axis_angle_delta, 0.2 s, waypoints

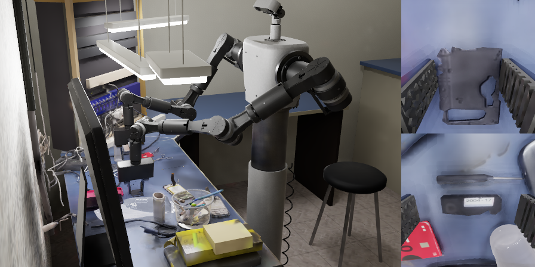R 587 -286 43, 0 0 -100, 100 -1 0, 74. L 628 13 14, 0 -22 -98, -100 0 0, 47. Camera 942 1680 875, -32 -88 -34, -94 34 0

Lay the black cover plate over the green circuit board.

right position: 0.0 0.0 0.0; gripper: 7.4
left position: -0.1 0.2 1.1; rotation: -0.05 0.60 -0.80 0.3; gripper: 4.2
